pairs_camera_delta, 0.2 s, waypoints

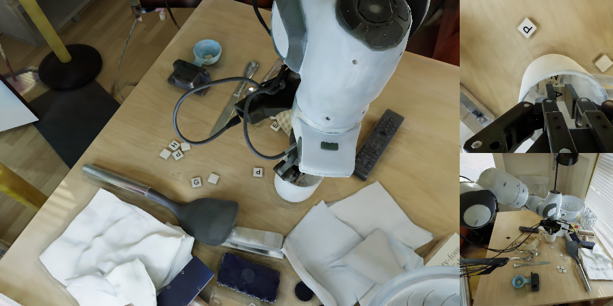R 127 34 575, 0 47 88, 77 -56 29, 17. Camera 596, 0 -47 -88

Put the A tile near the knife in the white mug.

rotation rx=+0.1 ry=-0.1 rz=+0.0 grip=+13
